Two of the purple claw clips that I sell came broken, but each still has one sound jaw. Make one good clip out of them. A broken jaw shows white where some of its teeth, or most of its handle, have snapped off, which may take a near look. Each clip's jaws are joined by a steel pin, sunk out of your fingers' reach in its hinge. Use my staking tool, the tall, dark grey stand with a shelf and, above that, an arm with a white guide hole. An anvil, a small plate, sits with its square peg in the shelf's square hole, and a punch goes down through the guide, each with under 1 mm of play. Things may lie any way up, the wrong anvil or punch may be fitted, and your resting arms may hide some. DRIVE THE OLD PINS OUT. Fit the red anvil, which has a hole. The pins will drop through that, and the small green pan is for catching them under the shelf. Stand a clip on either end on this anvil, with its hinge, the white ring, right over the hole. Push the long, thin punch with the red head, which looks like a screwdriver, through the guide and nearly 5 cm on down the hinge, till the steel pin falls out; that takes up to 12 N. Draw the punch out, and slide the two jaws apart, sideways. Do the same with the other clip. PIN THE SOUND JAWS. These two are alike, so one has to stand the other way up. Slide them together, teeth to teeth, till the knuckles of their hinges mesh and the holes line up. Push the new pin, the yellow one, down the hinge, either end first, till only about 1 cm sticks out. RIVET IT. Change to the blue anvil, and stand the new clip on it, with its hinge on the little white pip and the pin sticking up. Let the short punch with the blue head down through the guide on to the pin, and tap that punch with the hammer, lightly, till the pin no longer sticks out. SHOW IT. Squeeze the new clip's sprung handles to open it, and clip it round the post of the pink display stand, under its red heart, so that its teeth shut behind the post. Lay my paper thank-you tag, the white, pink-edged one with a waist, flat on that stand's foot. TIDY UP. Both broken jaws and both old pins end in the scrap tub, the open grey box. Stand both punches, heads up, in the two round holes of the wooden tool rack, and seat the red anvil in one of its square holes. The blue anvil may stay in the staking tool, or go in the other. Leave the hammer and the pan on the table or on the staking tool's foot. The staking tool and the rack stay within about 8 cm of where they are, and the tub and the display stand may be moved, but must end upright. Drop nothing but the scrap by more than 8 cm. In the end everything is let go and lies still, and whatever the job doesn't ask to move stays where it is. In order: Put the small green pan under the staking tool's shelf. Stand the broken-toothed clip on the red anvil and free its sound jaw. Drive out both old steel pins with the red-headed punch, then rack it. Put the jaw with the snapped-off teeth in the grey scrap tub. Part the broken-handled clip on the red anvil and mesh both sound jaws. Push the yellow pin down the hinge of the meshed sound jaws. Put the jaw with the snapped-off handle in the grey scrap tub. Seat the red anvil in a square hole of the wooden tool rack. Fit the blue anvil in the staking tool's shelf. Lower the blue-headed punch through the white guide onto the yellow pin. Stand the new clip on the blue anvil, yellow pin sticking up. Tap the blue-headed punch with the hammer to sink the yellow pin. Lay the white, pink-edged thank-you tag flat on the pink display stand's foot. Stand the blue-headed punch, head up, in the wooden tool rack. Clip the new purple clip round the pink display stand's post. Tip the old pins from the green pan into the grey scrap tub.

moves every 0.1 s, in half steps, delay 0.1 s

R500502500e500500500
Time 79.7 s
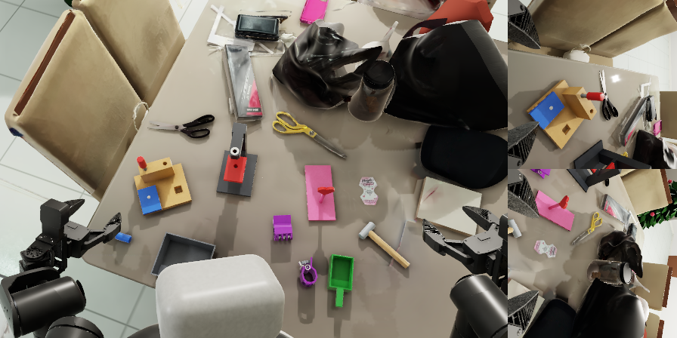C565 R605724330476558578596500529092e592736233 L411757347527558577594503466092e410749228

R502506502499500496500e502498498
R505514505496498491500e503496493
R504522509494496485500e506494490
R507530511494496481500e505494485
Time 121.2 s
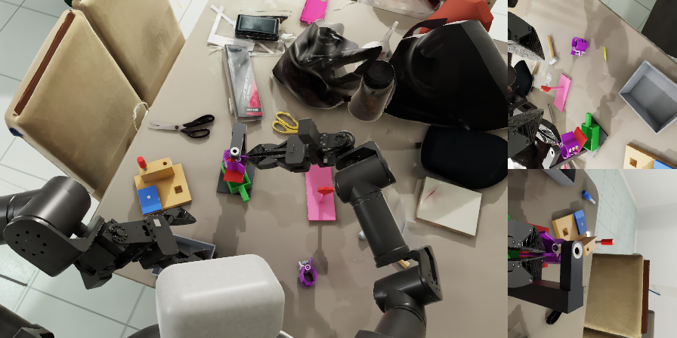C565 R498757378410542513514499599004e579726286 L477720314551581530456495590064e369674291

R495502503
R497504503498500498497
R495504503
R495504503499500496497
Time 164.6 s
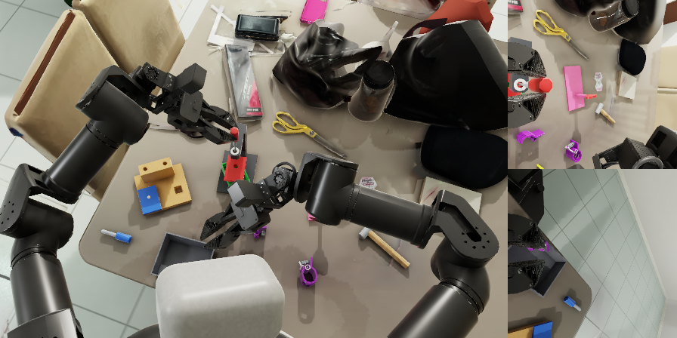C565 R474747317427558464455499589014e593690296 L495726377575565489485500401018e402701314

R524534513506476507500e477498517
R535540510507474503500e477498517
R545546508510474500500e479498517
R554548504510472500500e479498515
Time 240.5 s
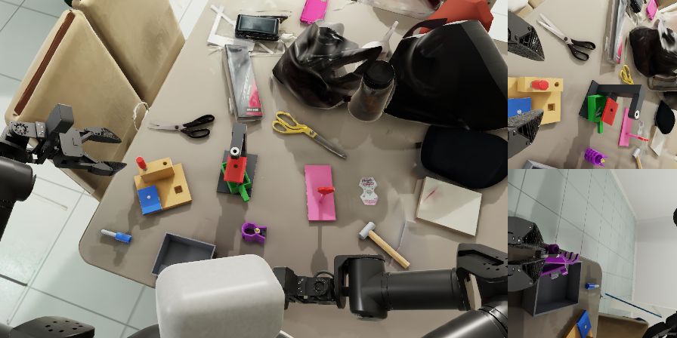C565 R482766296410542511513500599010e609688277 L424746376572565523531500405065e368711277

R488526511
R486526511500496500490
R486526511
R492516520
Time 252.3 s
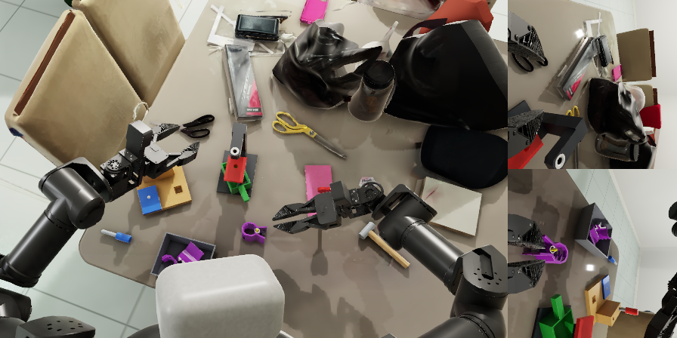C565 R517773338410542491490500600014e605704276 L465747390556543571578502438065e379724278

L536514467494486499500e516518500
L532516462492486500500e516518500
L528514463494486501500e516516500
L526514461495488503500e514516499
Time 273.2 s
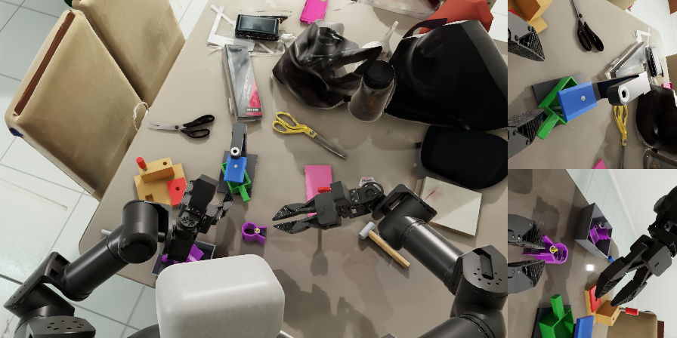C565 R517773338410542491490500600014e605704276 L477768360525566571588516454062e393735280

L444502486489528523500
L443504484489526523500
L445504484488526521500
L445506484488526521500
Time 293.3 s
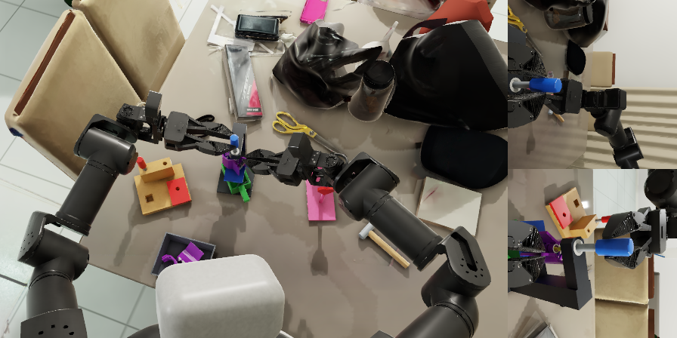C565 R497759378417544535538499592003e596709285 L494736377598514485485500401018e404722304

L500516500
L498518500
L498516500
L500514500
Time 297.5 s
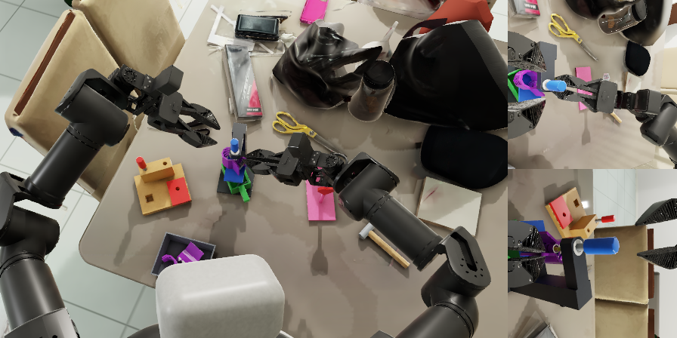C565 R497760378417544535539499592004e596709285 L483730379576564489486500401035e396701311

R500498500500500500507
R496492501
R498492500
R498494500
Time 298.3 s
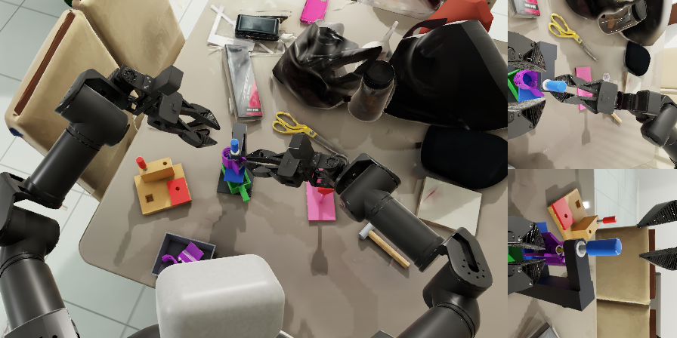C565 R499759377418545535539500592011e598708284 L483730379576564489486500401035e396701311

R517486494
R515482494500500500528
R515478493500500500528
R519474494502500500521
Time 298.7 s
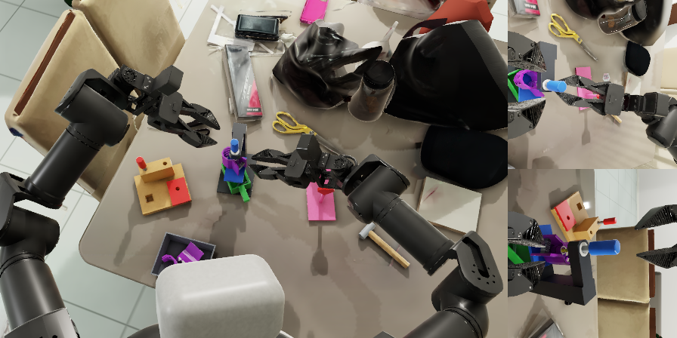C565 R502757375418545535539500592025e600706281 L483730379576564489486500401035e396701311

R519476492500500500508
R519476492
R517474494
R513480495
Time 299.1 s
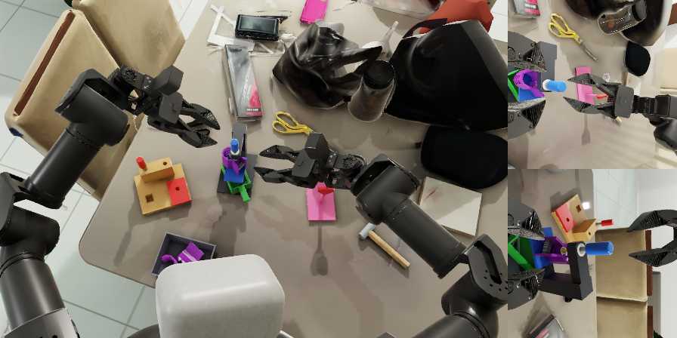C565 R506753374418545535539500592039e603704279 L483730379576564489486500401035e396701311

R513480495502502500500
R517480492
R519476492500504500500
R519476492
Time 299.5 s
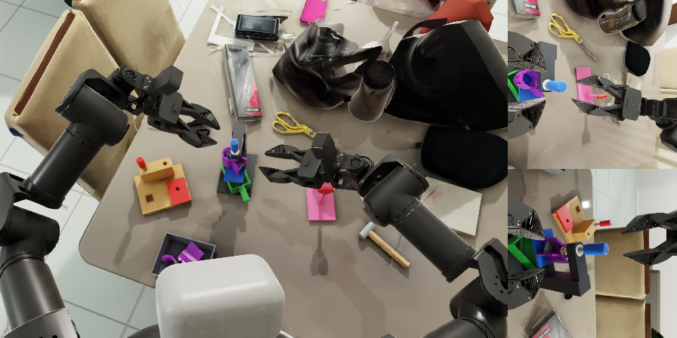C565 R509749372418545536540500592039e606701276 L483730379576564489486500401035e396701311

R519476492
R519476492500502500500
R513482493
R513480495502502500500
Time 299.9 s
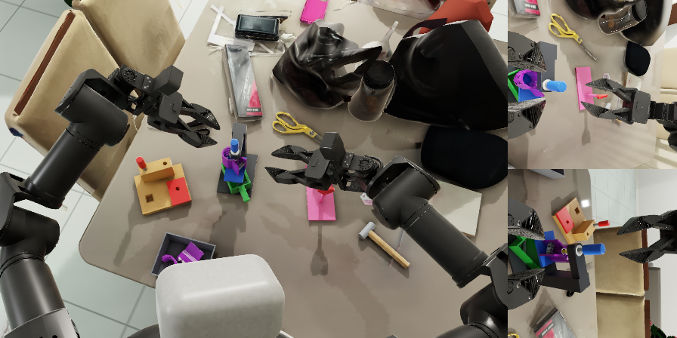C565 R513745370419546537542500591039e609698273 L483730379576564489486500401035e396701311

R517480492
R521476493500504498500
R519476492
R517474492
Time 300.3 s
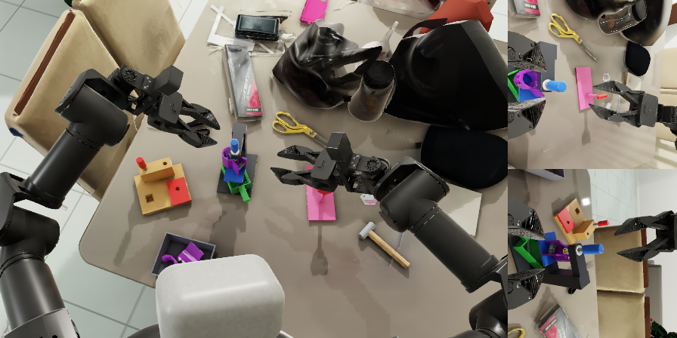C565 R516742368420547538543501590039e611696270 L483730379576564489486500401035e396701311

R519476492502502500500
R515482494
R515482494500502500500
R517480492500502500500
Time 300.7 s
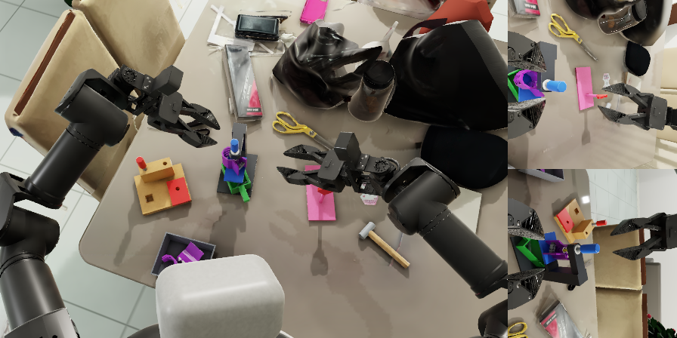C565 R520738366421547539545501589039e613693266 L483730379576564489486500401035e396701311

R519476492500504498500
R518476490
R517474492
R519476492502502500500
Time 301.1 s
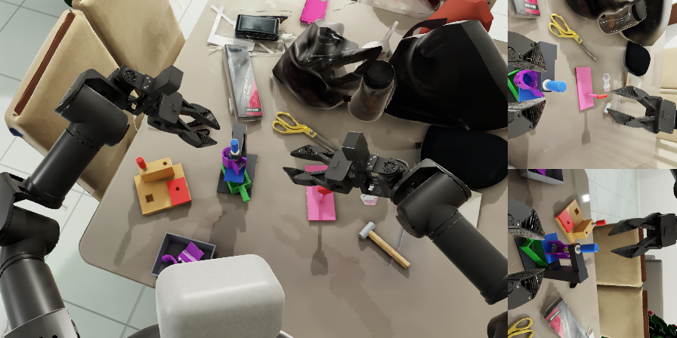C565 R524734364422548540546501589039e615690264 L483730379576564489486500401035e396701311

R513482493
R506490499
hold
hold
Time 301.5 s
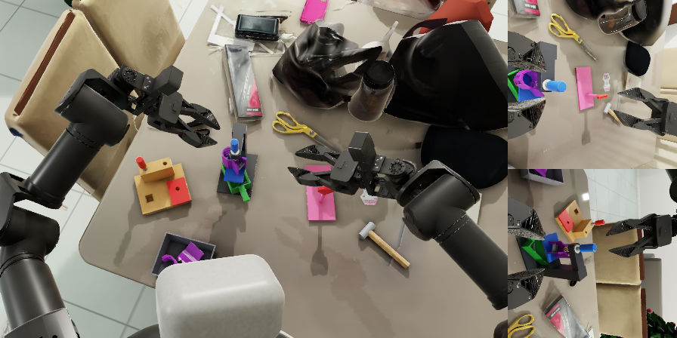C565 R526732363422548541547500588039e616688261 L483730379576564489486500401035e396701311

hold
R509506502500502500500e502498498
R530528503498506500500e503498487
R562560502496512501500e507496476
R594590497494516499500e510494463
R621616481493518495500e510494455
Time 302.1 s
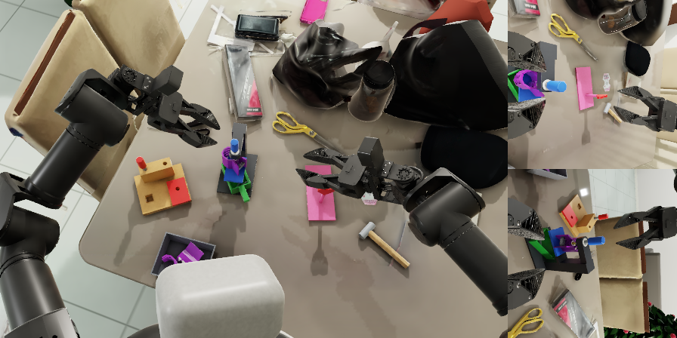C565 R536740364425547546553501585039e617687256 L483730379576564489486500401035e396701311

R641626460493520495500e512490446
R654632436490522494500e511488442
R657628415490520492500e509486441
R647614397491518490500e505484443
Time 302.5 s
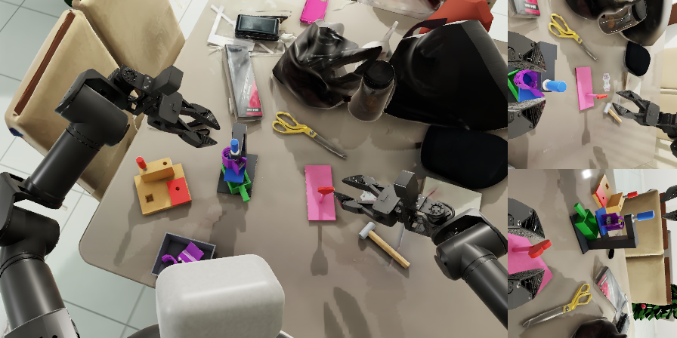C565 R562760356432550554563501578039e619685247 L483730379576564489486500401035e396701311

R634600387491516490500e504482446
R610578391492512492500e501486452
R581558408492508494500e500490463
R547530444497506495500e499494476
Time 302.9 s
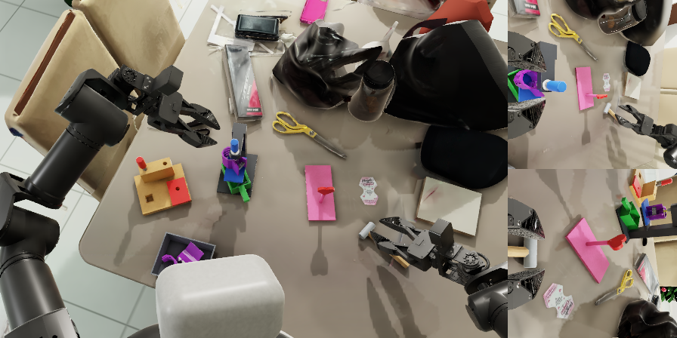C565 R588779333441556558571501571039e620682237 L483730379576564489486500401035e396701311

R519512477e500498490
R503500495
hold
hold
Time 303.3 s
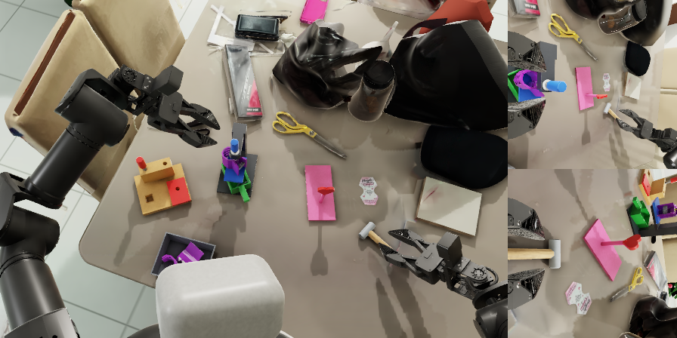C565 R590780330443558558572500570039e620682235 L483730379576564489486500401035e396701311

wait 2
R497512505
R494522508
R491530506
R493530504498498500500
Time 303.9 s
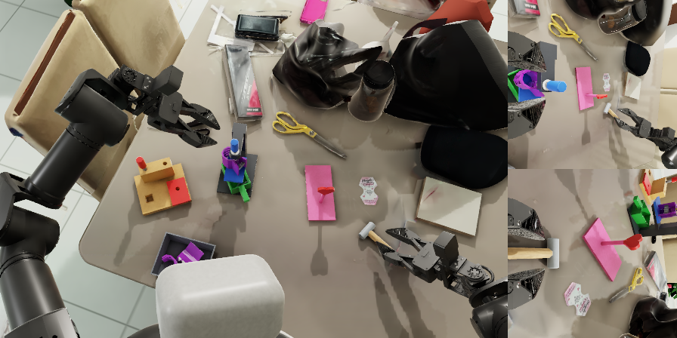C565 R589782331443557559571500570039e620683236 L483730379576564489486500401035e396701311

R493530504
R495530505
R497524503
R498518500
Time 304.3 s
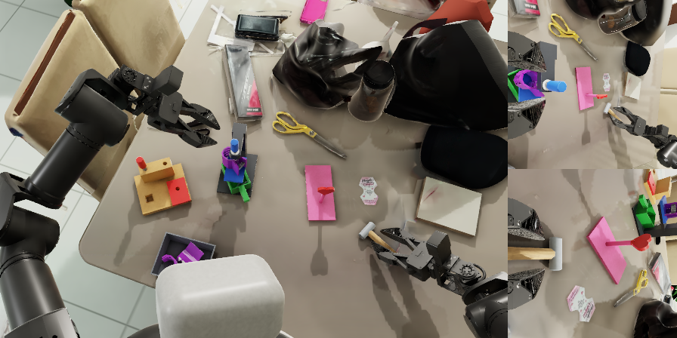C565 R587787333442557558571500571039e619687240 L483730379576564489486500401035e396701311

R500510500500500500461
R502506500500500500461
R503504497500502500471
R502504498498502500485
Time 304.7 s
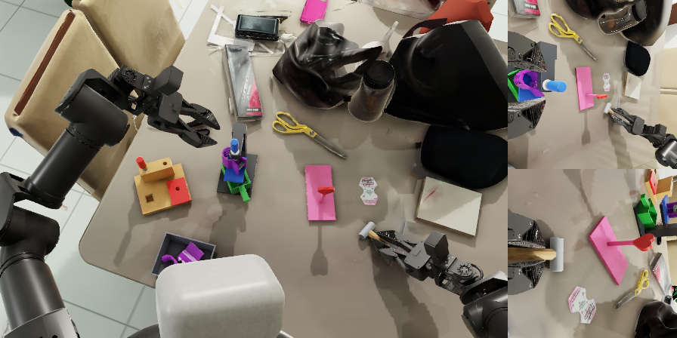C565 R587789333442557558571500571016e619688242 L483730379576564489486500401035e396701311

R501504496498500500485
R501504496498500500485
R502492498
R500480498
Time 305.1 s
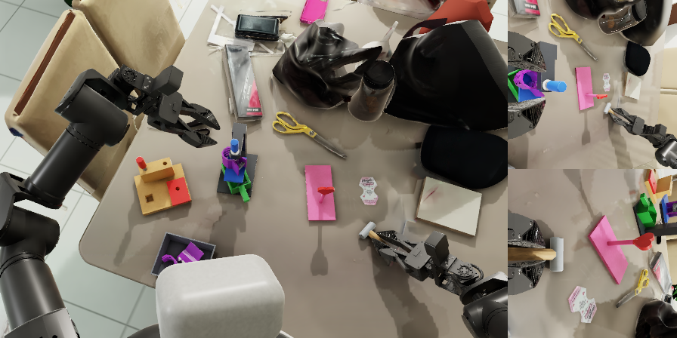C565 R587789333442557558571501570016e619687241 L483730379576564489486500401035e396701311

R498468502502498500490
R494460510
R496462509
R494462508
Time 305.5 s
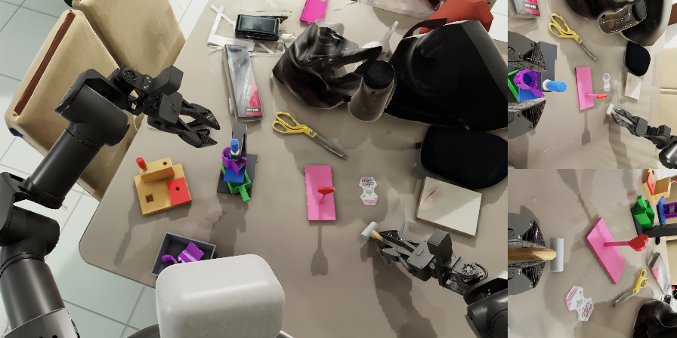C565 R587784332442558557571501571016e620684238 L483730379576564489486500401035e396701311

R495462507
R495466507
R488470511508498498490
R480470513509498496490
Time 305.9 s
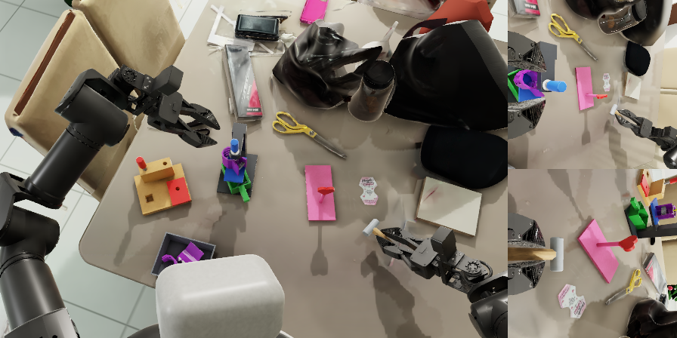C565 R587779333442558558571500571016e620682235 L483730379576564489486500401035e396701311

R479468515510498498490
R479468515512496497490
R479468515512496497490
R479468515510496498490
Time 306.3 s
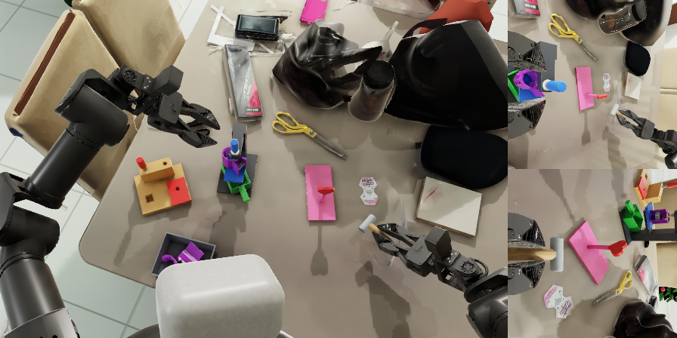C565 R583774335443556560569493572016e620680233 L483730379576564489486500401035e396701311

R481468515509496496490
R486474511508498498490
R483476514510498498490
R481474515509498496490
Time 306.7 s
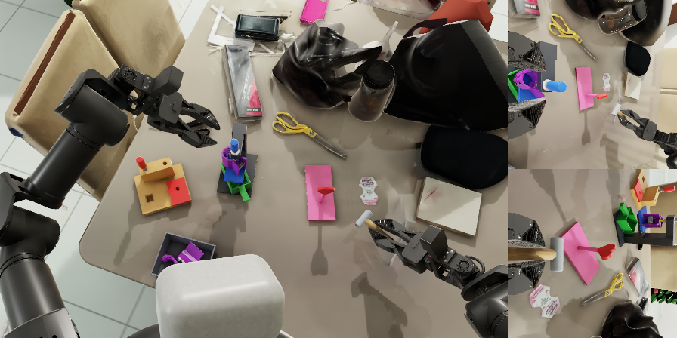C565 R580770336443554562567487573016e620679232 L483730379576564489486500401035e396701311

R474470514510496498490
R477470516512496497490
R477472516512496497490
R477470516512496497490
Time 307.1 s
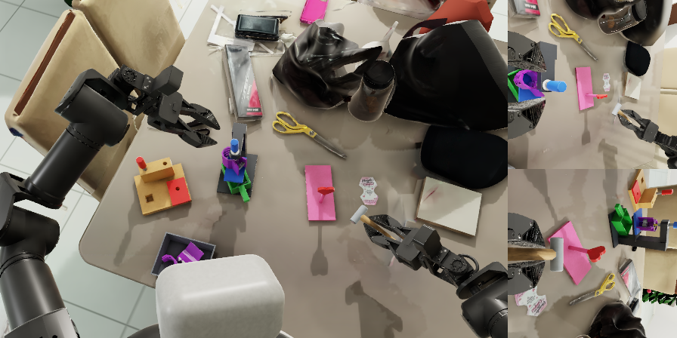C565 R576767338443553564565481573016e620679231 L483730379576564489486500401035e396701311

R477470516511496495490
R482476512510498498490
R482476512510498498490
R480476513509496496490
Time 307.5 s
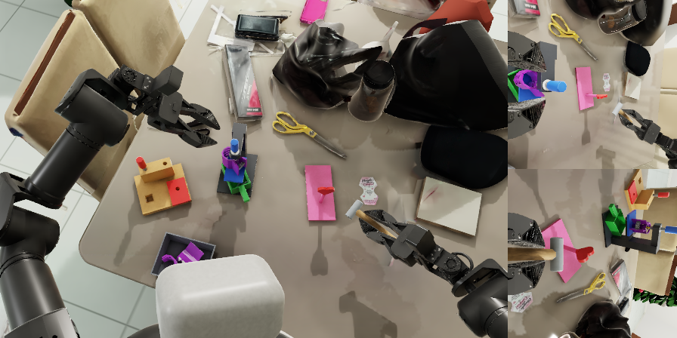C565 R573763340444550566563475573016e620678231 L483730379576564489486500401035e396701311

R476470514510496498490
R479470515512498497490
R478472513511496495490
R476472514509496496490
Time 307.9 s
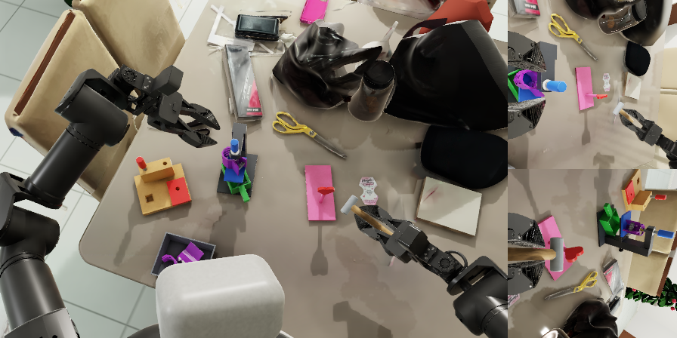C565 R569760342444548567561468573016e620678231 L483730379576564489486500401035e396701311

R477470516512496497490
R482476510510498498490
R491486506
R495490503
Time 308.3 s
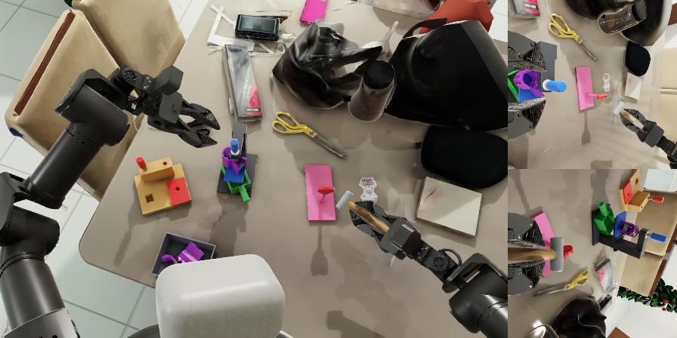C565 R566756344444546569559463572016e620678231 L483730379576564489486500401035e396701311

R499490504
R497490505
R497490505
R498494502
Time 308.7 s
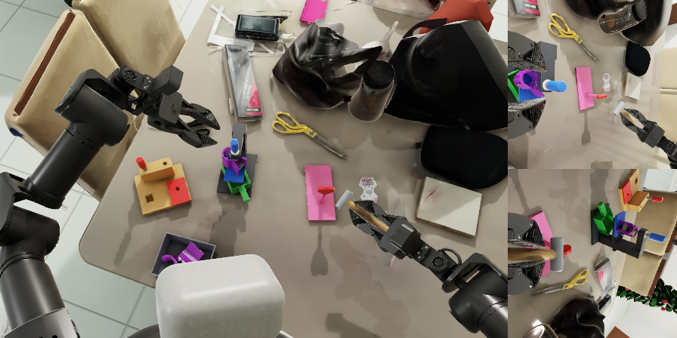C565 R565756344444545569558463572016e620678231 L483730379576564489486500401035e396701311

hold
hold
R490500509502498500490e500506508
R462504529509494494490e503520530
R425506556519488483490e502534561
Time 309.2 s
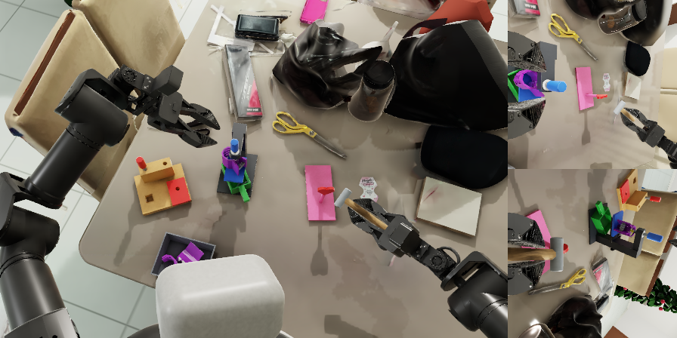C565 R564755346444545570557461572016e619679233 L483730379576564489486500401035e396701311

R389492579532482476490e498538591
R360462596545476471490e491532615
R345432601558474466490e479512632
R339396596570472464490e468484639
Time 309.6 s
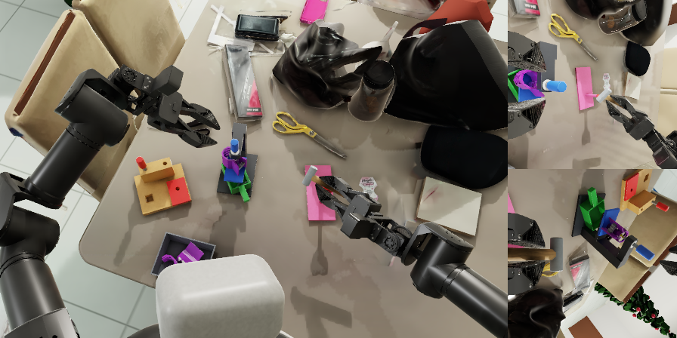C565 R541752363443537574538433563016e618685251 L483730379576564489486500401035e396701311

R339370576576468464490e458462631
R351360547577468468490e452446614
R371370521570472474490e451440591
R402400502555478479490e459446565
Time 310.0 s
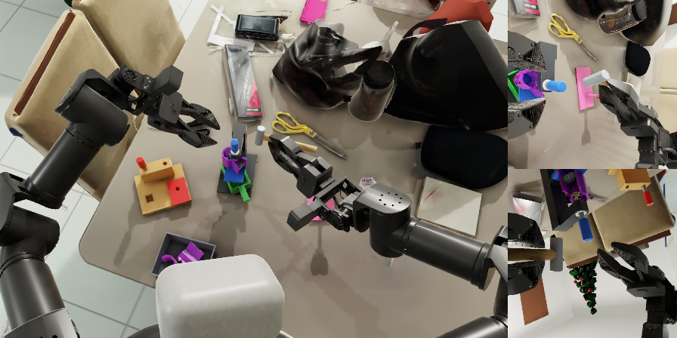C565 R507722378432507573506401515016e610677277 L483730379576564489486500401035e396701311

R441440493534486488490e473464535
R479478497513494495490e489486513
hold
hold
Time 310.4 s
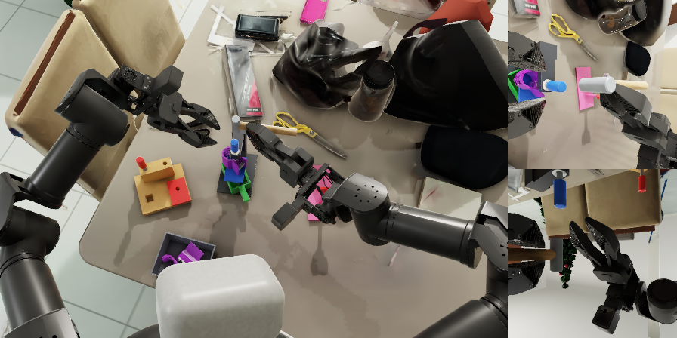C565 R499714377427500569501400501016e605672284 L483730379576564489486500401035e396701311

R502502502
R502502502
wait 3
R500512502
R498524500
R498534498
R497534497
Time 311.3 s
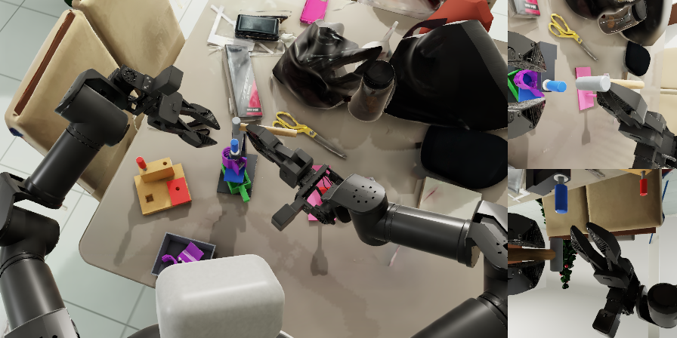C565 R499717377427500569500400500016e605673285 L483730379576564489486500401035e396701311

R500522498
R497520497500502502490
R495524497
R490532492
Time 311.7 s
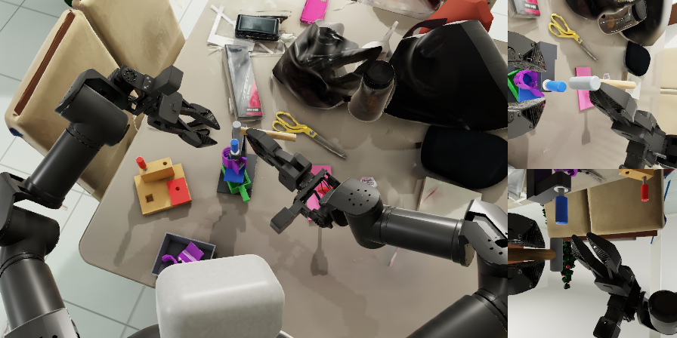C565 R499722377428499570501400500016e603675286 L483730379576564489486500401035e396701311

R493532495
R495520497
R500522498
R502526498
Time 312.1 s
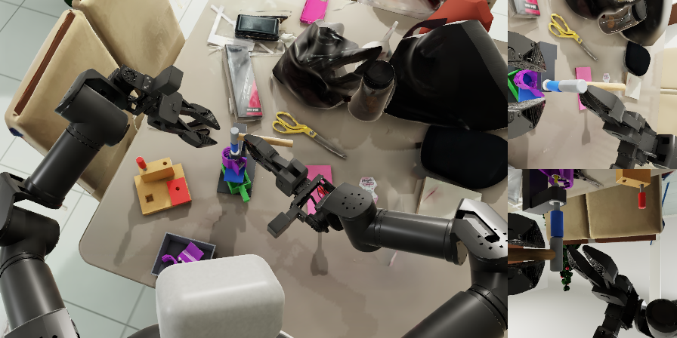C565 R498726376428499570501400500016e602677288 L483730379576564489486500401035e396701311

R501528496
R499522496
R499518496
R499504496
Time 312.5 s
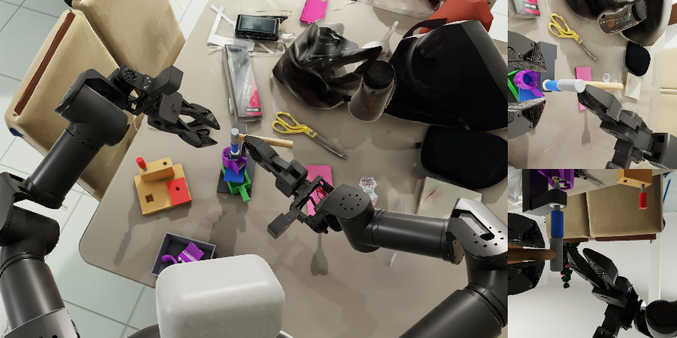C565 R498728377428497569502400498016e602678289 L483730379576564489486500401035e396701311

R499492496
R499482496
R497480497
R496494499
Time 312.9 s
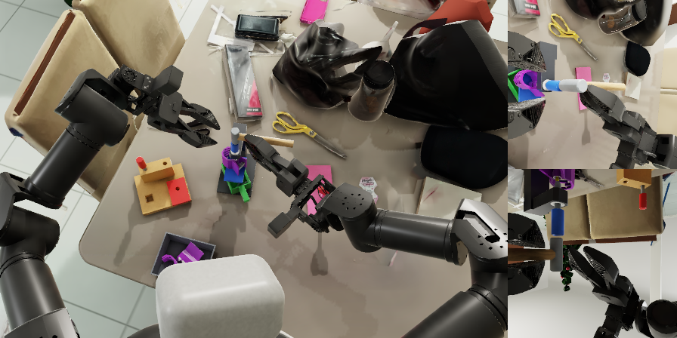C565 R498726376428499570500400500016e602677288 L483730379576564489486500401035e396701311

R496510499
R497522497
R501528496
R501532496
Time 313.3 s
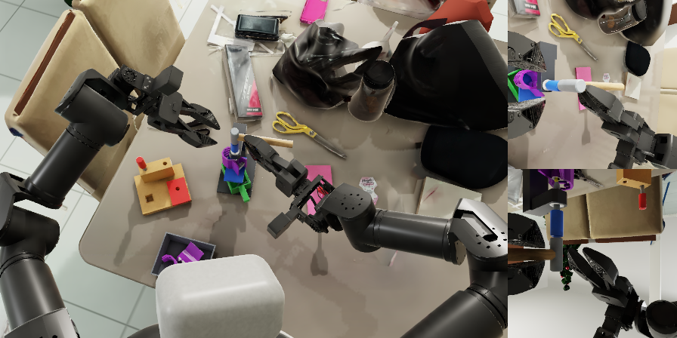C565 R498727376428498570501400499016e602678288 L483730379576564489486500401035e396701311

R501530496
R501528496493502497490
R503524495493502497490
R501510494
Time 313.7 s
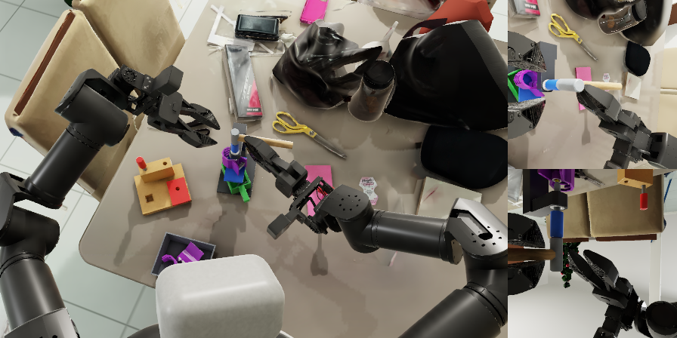C565 R498729376428497570502400498016e601679289 L483730379576564489486500401035e396701311

R499492496
R498482498
R496472499
R496474499
